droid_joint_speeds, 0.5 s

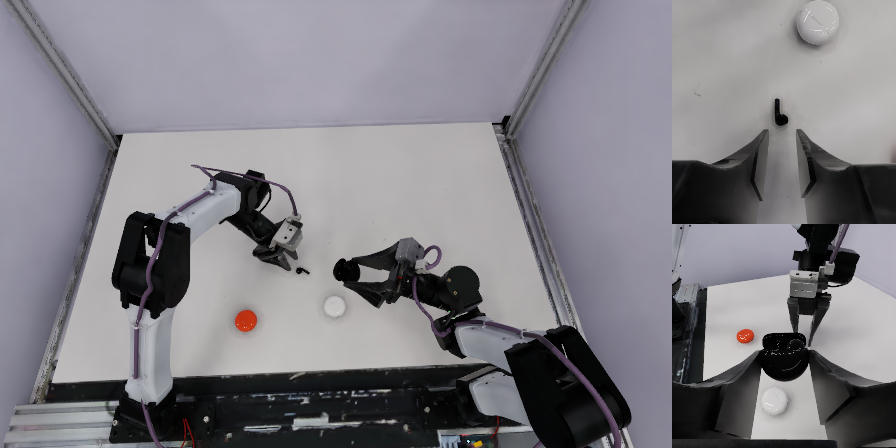R joints 19 75 12 72 -51 7, 234 -81 186, 33 94 11, 94 -33 0, 49. L joints -21 128 95 -66 51 100, 329 56 46, -38 -69 -61, -88 47 1, 28. Camera -83 -31 918, 50 -2 -86, -4 -100 0

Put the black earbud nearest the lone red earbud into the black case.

[0.00, 0.00, 0.00, 0.00, 0.00, 0.00, 0.91, 0.00, 0.00, 0.00, 0.01, -0.01, 0.00, 0.67]
